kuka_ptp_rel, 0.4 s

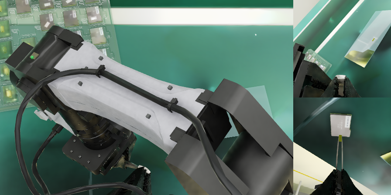R joints 53 118 89 -84 -1 -1, 172 6 59, -25 -30 -92, 80 -60 -2, 7. L joints -93 69 22 2 -62 -4, 137 -22 112, 86 -37 -34, -51 -64 -58, 9. Camera -7 3 854, 33 -4 -94, -2 -100 4

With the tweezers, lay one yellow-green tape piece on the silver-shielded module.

R: PTP_REL {A1 -0.03, A2 -0.03, A3 -0.10, A4 0.01, A5 0.01, A6 -0.02}
R: GRIP(5.9)
L: PTP_REL {A1 -0.16, A2 0.24, A3 0.03, A4 0.01, A5 -0.05, A6 -0.26}
L: GRIP(0.0)
